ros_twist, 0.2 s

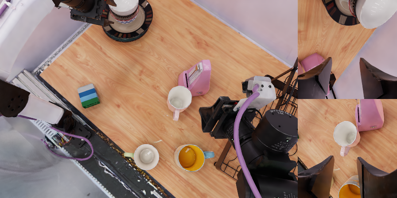R 312 -53 263, 47 67 -58, 64 -71 -29, 36. L 371 368 238, 43 12 -89, 80 41 44, 47. Camera 132 2 763, 19 17 -97, 65 -76 0

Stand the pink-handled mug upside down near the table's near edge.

right_twist: {linear: {x: -0.006, y: 0.104, z: -0.075}, angular: {x: -0.36, y: 0.01, z: 0.27}}
right_gripper: {position: 0.036}
left_twist: {linear: {x: -0.075, y: -0.061, z: 0.040}, angular: {x: -0.02, y: -0.28, z: -0.34}}
left_gripper: {position: 0.047}
